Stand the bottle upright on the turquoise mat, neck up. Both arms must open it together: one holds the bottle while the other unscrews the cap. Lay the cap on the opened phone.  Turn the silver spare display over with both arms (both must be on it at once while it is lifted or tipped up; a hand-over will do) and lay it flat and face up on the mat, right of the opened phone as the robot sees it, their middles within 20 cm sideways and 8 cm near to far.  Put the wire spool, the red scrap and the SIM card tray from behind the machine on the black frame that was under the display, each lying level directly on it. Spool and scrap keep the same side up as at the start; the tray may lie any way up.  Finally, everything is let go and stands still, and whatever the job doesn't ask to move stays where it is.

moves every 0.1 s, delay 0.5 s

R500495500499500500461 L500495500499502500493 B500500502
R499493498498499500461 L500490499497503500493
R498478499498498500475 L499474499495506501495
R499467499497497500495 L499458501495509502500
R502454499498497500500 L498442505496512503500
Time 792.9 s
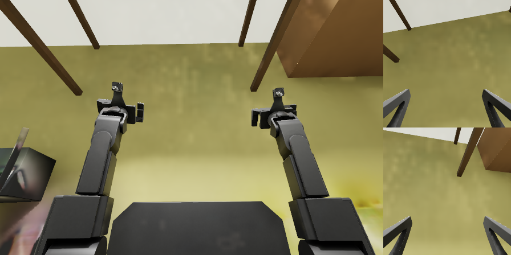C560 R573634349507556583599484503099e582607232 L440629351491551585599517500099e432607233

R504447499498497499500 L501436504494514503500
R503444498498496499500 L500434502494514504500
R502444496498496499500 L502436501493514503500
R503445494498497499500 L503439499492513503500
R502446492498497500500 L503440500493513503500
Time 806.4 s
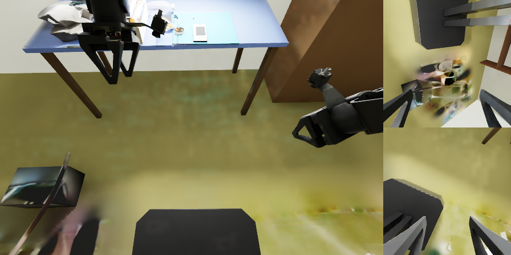C560 R570589298488595530591499541059e643528253 L464566317501582442501442418092e421489299

R499490501e499485501 L500483500e500482501
R500489501e499484501 L501479500e500479500
R500489500e500485500 L501478500e499479498
R500484498e500483499 L502489499499501500500e505487503
R499486497e500484500 L502489499e505487503
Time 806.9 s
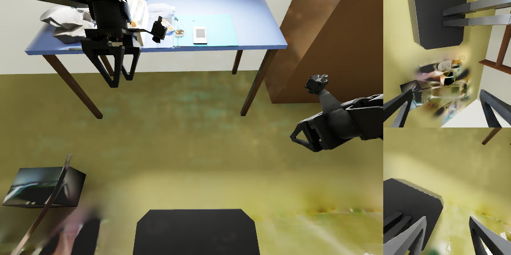C559 R566594302487595530591499542059e639531256 L460570321502581441502441419092e417491303

R498488498e500485500 L501489499e504487503
R499492498e499487500 L500487499e501486501
R498493498e499489500 L500485500e499485499
R498490498500499501500 L501496498498502500500e506494505
R498492495e500489498 L502494498e506492505
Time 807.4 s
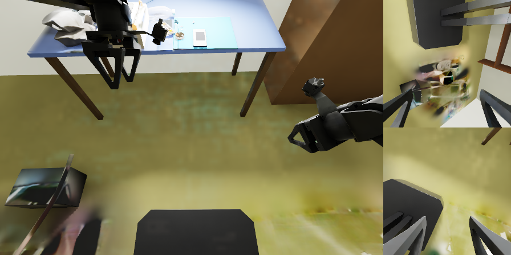C560 R569595301487595530591499542059e641532256 L462570318502581441502441420092e420492301

R500489501e499486500 L501492499e504489503
R501491501e499487501 L500486500e501485501
R502494500e499490500 L500483501e499484499
R501496498 L500486500e499487499
R500496498 L500490500e499490499
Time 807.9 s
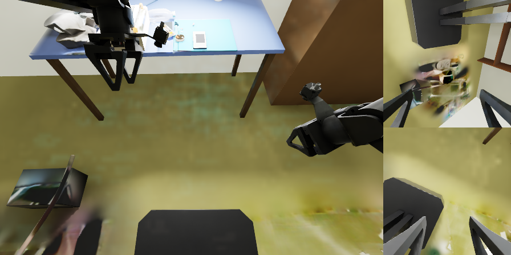C559 R569599302487595529590499543059e641534258 L463573320500580440500440420092e422494304

R499494500 L501492500
R499497501 L501495500
R498499500 L501496500
R498499500 L500497500
R498499500 L501497500
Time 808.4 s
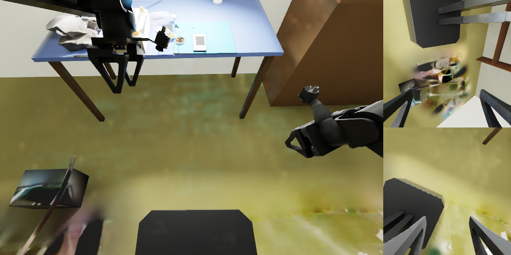C561 R568601296487595529591500542059e640535252 L462574316499579439499439421092e422495302

R498499500 L501497500
R498499500 L501497500
R498499500 L500498500
R498499500 L500498500
L500498500
L500498500
L500498500
L500498500
L500498500
L500498500
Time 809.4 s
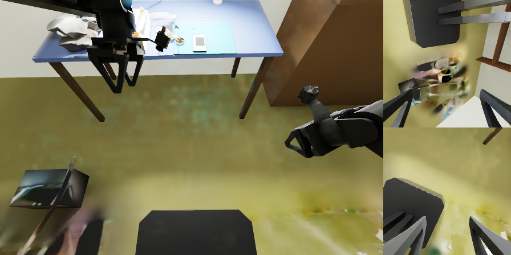C560 R570600295487595529591500541059e641534251 L464573316499579439499439421092e423494302

L500498500
L501498500
L500498500
L500498500
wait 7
B505500500
B510501500
B515501500
B519502500
B520502500
B521503500
B521503500
B521503500
B521504500
B520504500
B520504500
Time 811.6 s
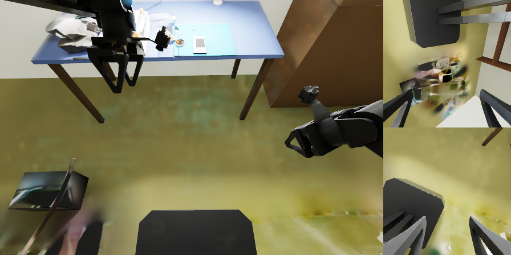C560 R569601301487595529591500542059e641536257 L463574320499579439500439421092e422495305

B520504501
B520503501
B521503500
B521503500
B521503500
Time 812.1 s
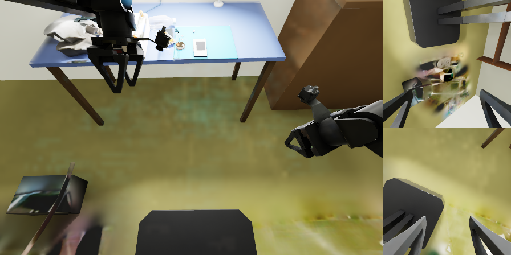C559 R568598300487595529591500542059e640533255 L462571320499579439500439421092e422492305

B521504500
B520504500
B520504500
B520503501
B520503501
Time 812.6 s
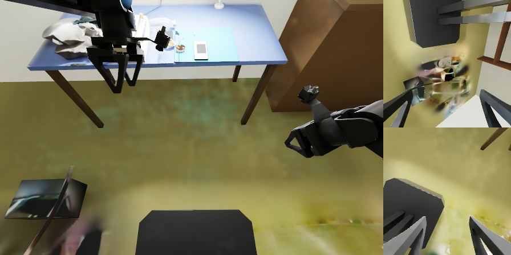C559 R570600302487595529591500542059e642535257 L464573322499579439500439421092e424494307

B521503500
B521503500
B521504500
B521504500
B520504500
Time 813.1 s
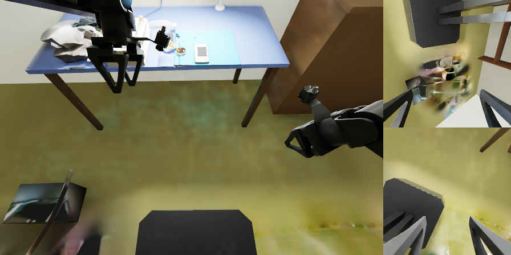C559 R569603302487595529590500543059e642537258 L463576320500579439501439421092e423497304

B520504500
B520503501
B520503500
B521503500
B521503500
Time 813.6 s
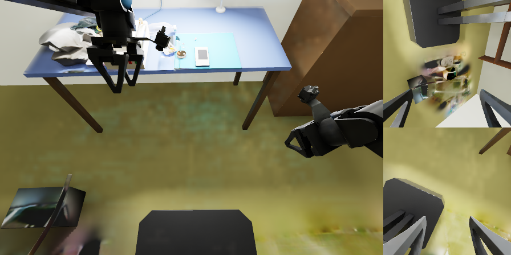C560 R567599300487595529591500542059e639533256 L461572319500579439500439421092e421493304

B521504500
B521504500
B520504501
B520504501
B520503500
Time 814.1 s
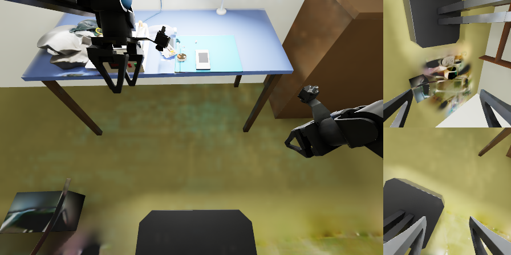C560 R569602298487595529590500543059e642536254 L463575316500579439501439421092e423496301

B520503500
B521503500
B521503500
B521504500
B521504500
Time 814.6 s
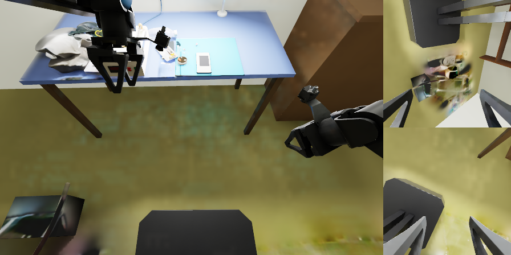C560 R570600297487595529591500542059e642534253 L464573316500579439500439421092e424494301

B520504501
B520504501
B520503500
B520503500
B521503500
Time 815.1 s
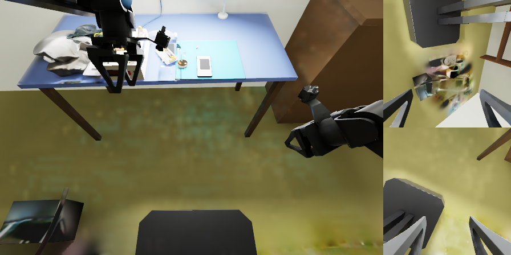C560 R568597301486595529590500543059e641531257 L462570319500579439501439421092e422491303

B521503500
B521504500
B521504500
B520504501
B520504501
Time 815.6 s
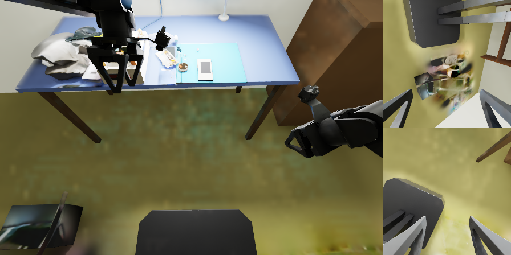C560 R569601299487595529590500543059e641535255 L463574317500579439501439421092e423495302

B520503500
B520503500
B521503500
B521503500
B521504500
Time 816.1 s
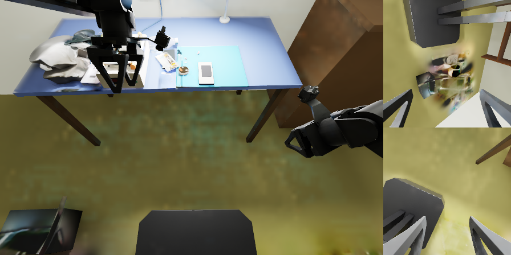C560 R569601298487595529591500541059e640536253 L463574318499579439500439421092e422495304

B521504500
B520504501
B520504501
B520503500
B520503500
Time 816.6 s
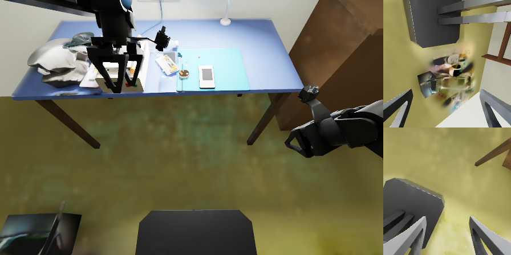C560 R569599300486595529590500543059e641534257 L463572318500579439501439421092e422493303

B521503500
B521503500
B521504500
B521504501
B520504500
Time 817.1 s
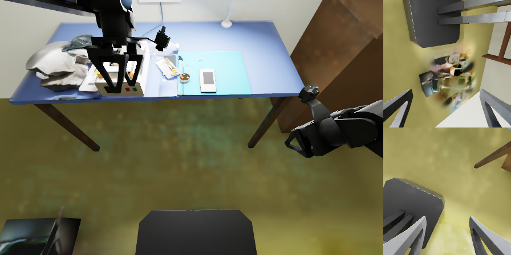C560 R565604298487595529590500543059e637538254 L459577317500579439501439421092e418498302

B520504500
B520503501
B520503501
B521503500
B521503500
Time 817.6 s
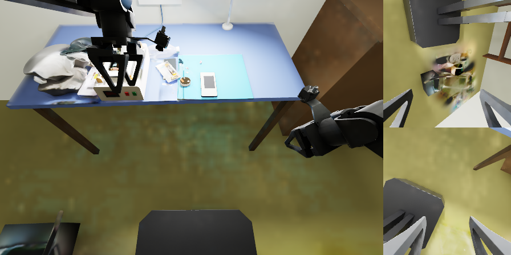C560 R568599299487595529591500542059e640533255 L462572318500579439500439421092e422493303

B521504501
B521504500
B520504500
B520504501
B520503500
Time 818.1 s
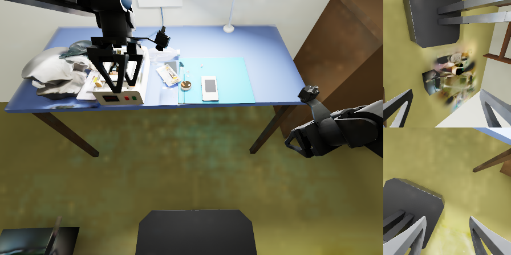C560 R568601301487595529590500543059e641535257 L462574319500579439501439421092e422495304

B520503500
B521503501
B521503500
B521504500
B521504501
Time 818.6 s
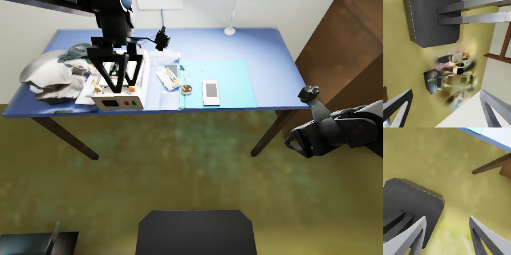C559 R568600301487595529591500542059e640534257 L462573320500579439500439421092e422494305

B520504501
B520503500
B520503500
B520503500
B521503500
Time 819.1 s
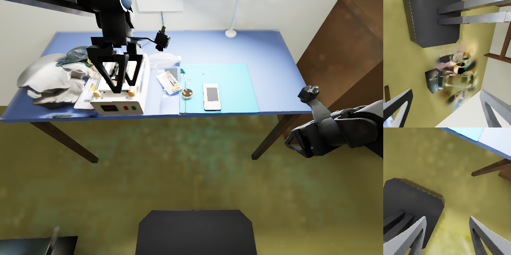C560 R570599301487595529591500542059e642533256 L464572320499579439500439421092e423493305

B521504501
B521504501
B521504500
B520504500
B520503500
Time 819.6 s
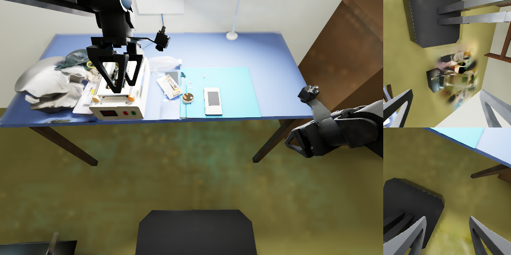C560 R568597301487595529590500543059e640531257 L462570320500579439501439421092e422491305

B520503500
B520503501
B521503501
B521504500
B521504500
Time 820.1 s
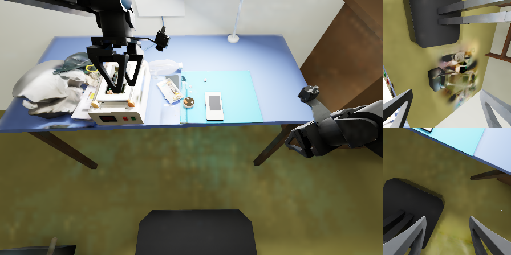C560 R569600300486595529590500543059e641534256 L462573317500579439501439421092e422494302

B521504500
B521504500
B520503500
B520503501
B520503500
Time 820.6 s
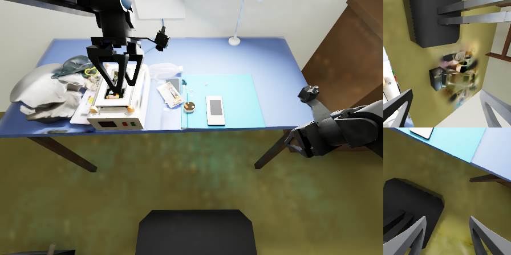C560 R567601295487595529590500543059e639535251 L461574313500579439501439421092e421495298

B520503500
B521504501
B521504501
B521504500
B521504500
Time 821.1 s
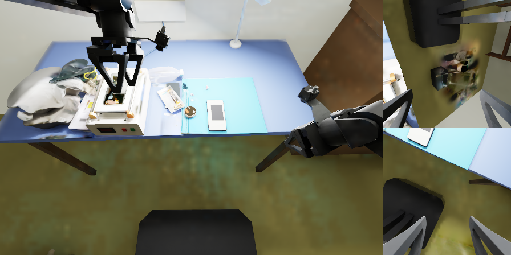C559 R568600302487595529591500542059e640534258 L462573321500579439500439421092e422494306

B521503500
B520503501
B520503501
B520503500
B520504500
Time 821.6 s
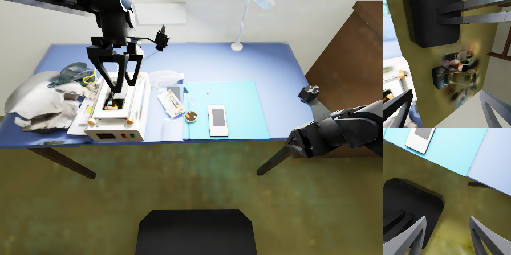C560 R568600299487595529591500542059e640535254 L462573318499579439500439421092e422494303

B521504500
B521504500
B521503501
B521503500
B520503500
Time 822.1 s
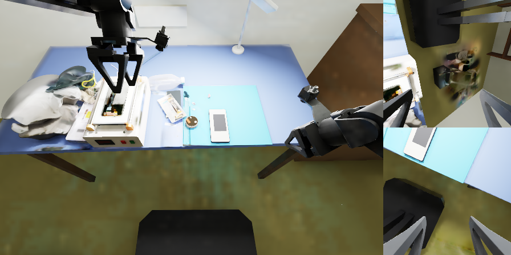C560 R568599297487595529591500542059e640534253 L462572316499579439500439421092e421493301

B520503501
B520504500
B520504500
B521504501
B521504500
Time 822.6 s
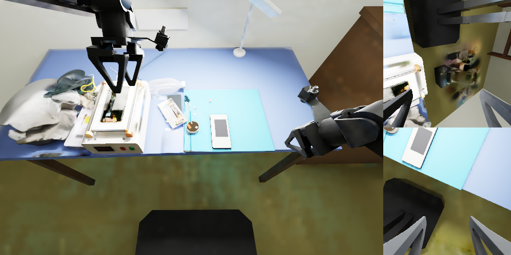C560 R568602301487595529590500543059e640537257 L462575320500579439501439421092e422496305

B521503500
B521503501
B520503501
B520503500
B520504500
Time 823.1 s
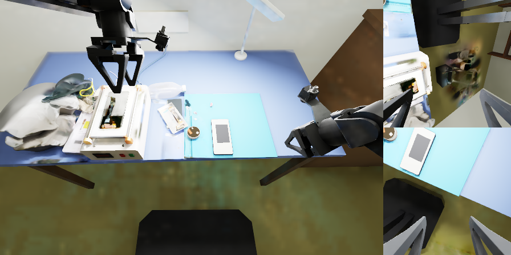C559 R567600301487595529590500543059e639534257 L461573319500579439501439421092e420494304

B520504500
B521504500
B521504500
B521503501
B521503501
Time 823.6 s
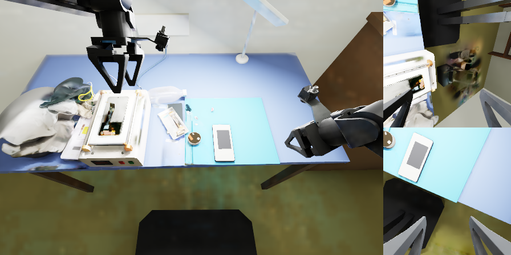C560 R569600299487595529591500542059e641535255 L463573319499579439500439421092e422494304

B520503500
B520503500
B520504500
B520504501
B521504501
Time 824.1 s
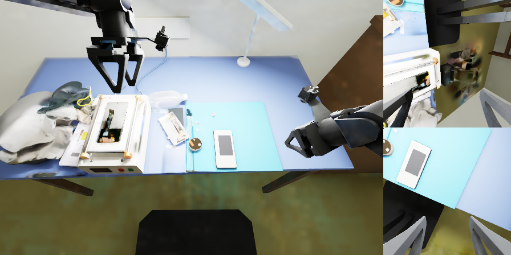C560 R571599300487595529591500542059e643534255 L465572319499579439500439421092e424493304

B521503500
B521503500
B521503500
B520503500
B520504501
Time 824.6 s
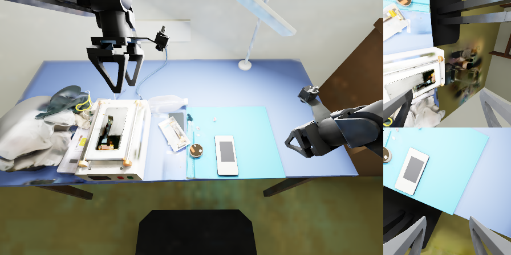C559 R572599302487595529591500542059e644533257 L467571321499579439500439421092e426492307

B520504501
B520504500
B516503500
B511502500
B506502500
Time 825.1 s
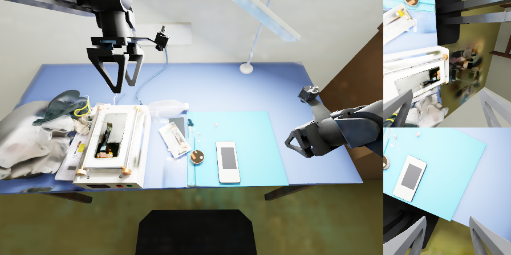C559 R568600299487595529591500542059e640535254 L462573318499579439500439421092e421494303

hold
hold
hold
L501503503502500500500
L503508506504500500500
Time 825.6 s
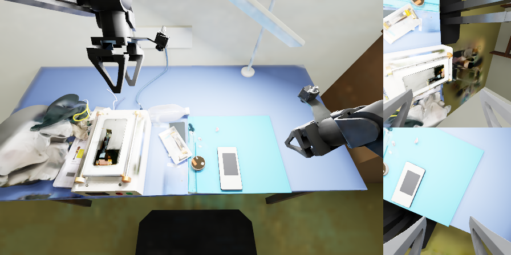C559 R570600299487595529590500543059e642535254 L464573317500579439501439421092e423494302

L506518513507500500500
L510526520510498500500e497524505
L512534520510498500500e498531507
L515534517509498498500
L511530519509498500500
L513529520510498499500
